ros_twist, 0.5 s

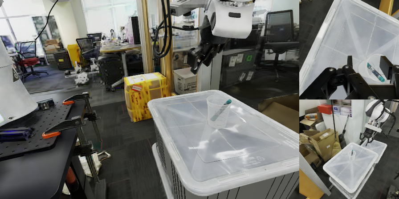R 591 -90 264, 6 59 -81, 93 27 26, 51. Camera 328 -520 386, 19 89 -42, 96 -25 -9

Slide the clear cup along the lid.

twist: {linear: {x: 0.121, y: -0.077, z: -0.148}, angular: {x: 0.27, y: 0.04, z: -0.42}}
gripper: {position: 0.050}
